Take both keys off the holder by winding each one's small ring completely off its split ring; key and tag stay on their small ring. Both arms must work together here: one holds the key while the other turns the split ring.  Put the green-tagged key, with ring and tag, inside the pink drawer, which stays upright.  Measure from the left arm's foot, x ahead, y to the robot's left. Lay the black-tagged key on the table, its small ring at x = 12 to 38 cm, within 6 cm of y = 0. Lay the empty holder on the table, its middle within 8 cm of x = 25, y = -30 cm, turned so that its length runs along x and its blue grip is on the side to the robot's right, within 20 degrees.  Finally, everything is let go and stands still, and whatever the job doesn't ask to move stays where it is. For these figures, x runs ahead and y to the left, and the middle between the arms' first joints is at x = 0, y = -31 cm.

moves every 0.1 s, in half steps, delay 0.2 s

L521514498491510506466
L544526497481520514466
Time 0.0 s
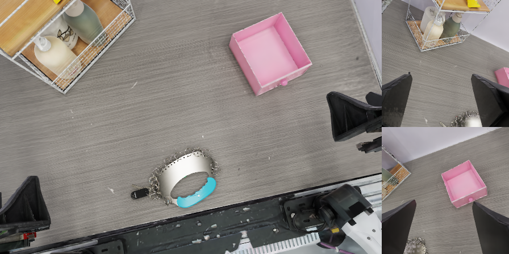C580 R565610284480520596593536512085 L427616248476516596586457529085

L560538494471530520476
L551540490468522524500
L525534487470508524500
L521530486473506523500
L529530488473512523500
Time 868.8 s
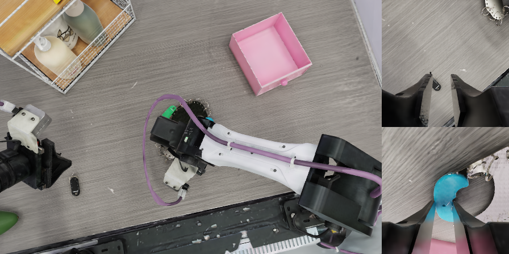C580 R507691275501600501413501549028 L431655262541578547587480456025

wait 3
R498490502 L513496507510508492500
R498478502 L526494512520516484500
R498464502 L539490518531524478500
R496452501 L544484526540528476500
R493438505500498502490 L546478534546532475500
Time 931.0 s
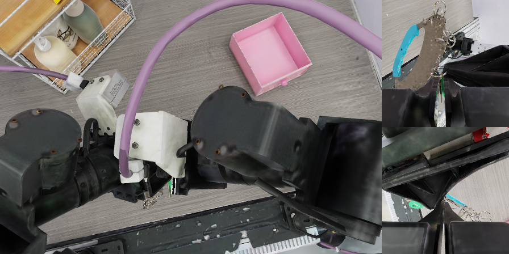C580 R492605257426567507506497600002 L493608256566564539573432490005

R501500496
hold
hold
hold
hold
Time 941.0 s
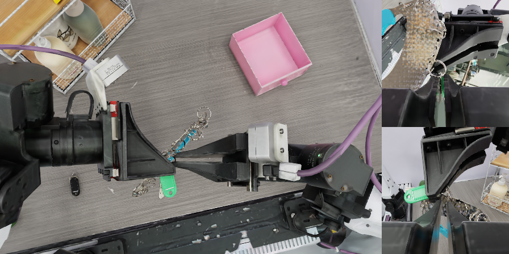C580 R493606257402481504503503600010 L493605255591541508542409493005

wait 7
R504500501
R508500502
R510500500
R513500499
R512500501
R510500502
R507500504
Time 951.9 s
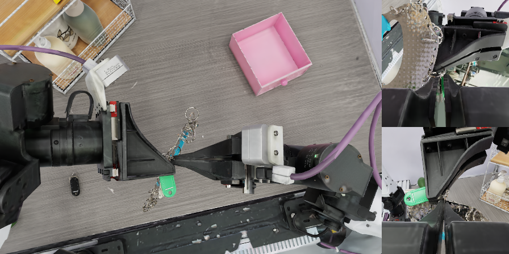C580 R492606257401483505505501600002 L493605255591542508542410494005

R498500498504480538498
R499496496503478542498 L500498498
R502490492504480540498 L501496496
R504486491504480540498 L501494494
R506486489502486527498 L504492491501504496497
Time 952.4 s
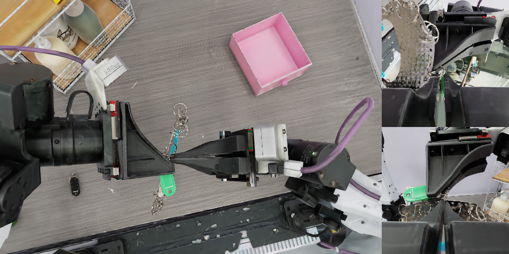C580 R492607258407464496497497600002 L493606256590543510544410495005

R506488489499490516498 L507490487501506494497
R506490489498492508498 L507490487501506494497
R504490491497492505498 L504492489503506495497
R504492493497494504498 L504494491
R501496494498494502498 L503498495
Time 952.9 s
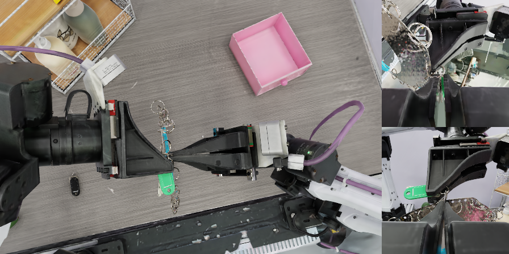C580 R492607258412453492493495600002 L492606256590543509543410495005

R501498496 L503498496
hold
hold
hold
hold
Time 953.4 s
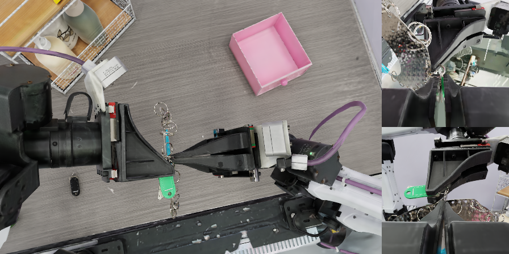C580 R492606257413452490491495599002 L493605255591541509542409494005

hold
hold
R500502502500500500514
R503504505500500500508
R507506506500500500506
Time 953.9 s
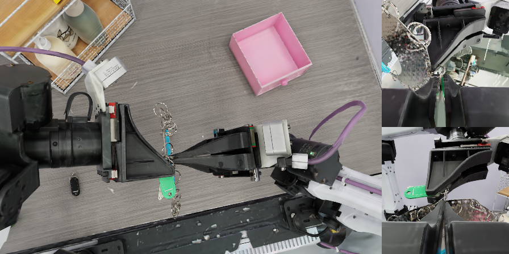C580 R492606257413451490491496599003 L493605255591541508542409494005

R511508506 L495506505
R514504503499502487500 L492508507499496504496
R514500501493500476500 L493508505501498504496
R513500499493502464500 L493508505503500505496
R508498500499506457500 L493506505505502503496
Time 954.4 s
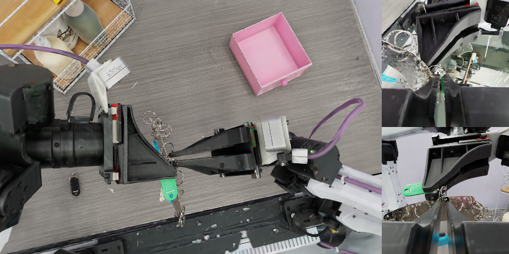C580 R493607257412453489488499599010 L494604254592539507540409490005

R500496502504510452500 L493506505505504503496
R496496507509514449500 L493506505505504503496
R496502507509514447500 L492508507505504505496
R498506508512514445500 L492508509505504505496
R499510504512514445500 L492506509503504505496
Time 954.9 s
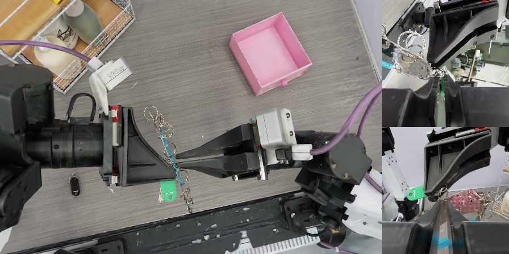C580 R494605256403476492491506599010 L494604254592538505538409483005

R504512503512516445500 L492504511503504505496
R508508502512516445500 L492504511
R507508504514514446500 L492504511
R507510506513512448500 L492506509497496505496
R509512506513510450500 L494504511495496505496
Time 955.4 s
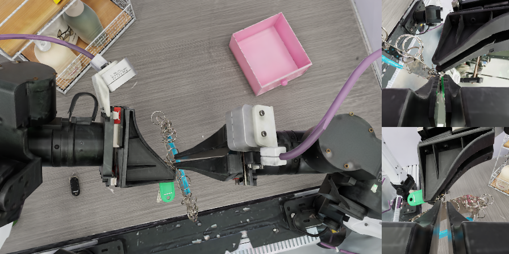C580 R493603256400506498498508600010 L494604253593538503537410476005

R511510506513506456500 L494504511495496505496
R513502505514504462500 L494504509495496505496
R514498503513502476500 L494506507497496505496
R513492499515500489500 L495504505497496504496
R511488498515498497500 L497504505
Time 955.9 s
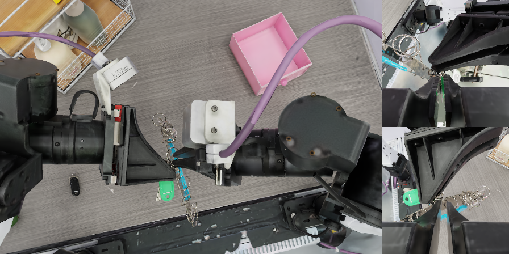C580 R493605257405532502505509600010 L494604254592538502538410477005

R506478499516496503500 L499504506
R502470500517496506500 L499504506
R500466500517494508500 L499504504
R500466500516496510500
R500474500511496508500
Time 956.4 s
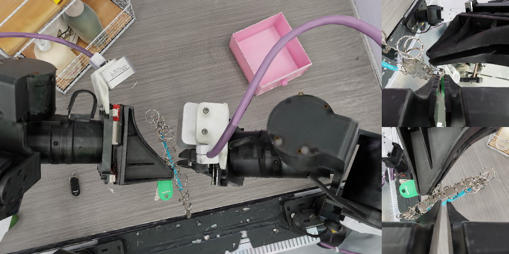C580 R494608257409541503507508599010 L493605254592540502539411478005

R500486500507498506500
R500486500505500505500
R500486500
R500488500
R498490500
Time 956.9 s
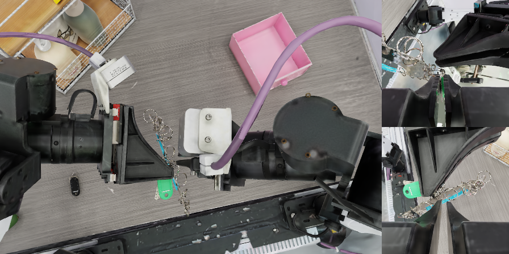C580 R494605257408539503505502600010 L493605254592540503540411478005

R498494502
R498496502
hold
hold
hold
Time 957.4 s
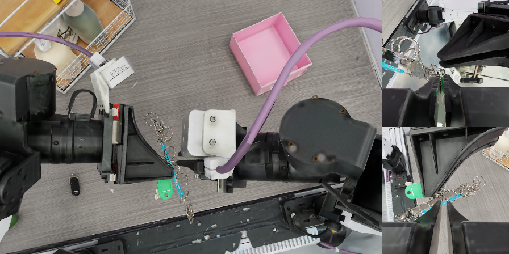C580 R494604257407538504505501600010 L493605254592540503540411478005

hold
hold
hold
hold
hold
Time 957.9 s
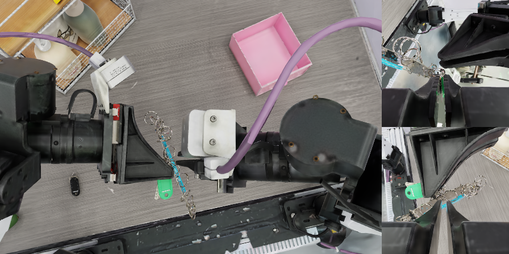C580 R494604257407537504505501600010 L493605254592540503540411478005

hold
hold
hold
hold
hold
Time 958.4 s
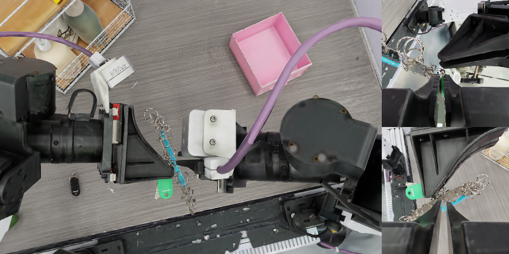C580 R494604257407537504505501600010 L493605254592540503540411478005

hold
hold
hold
hold
hold
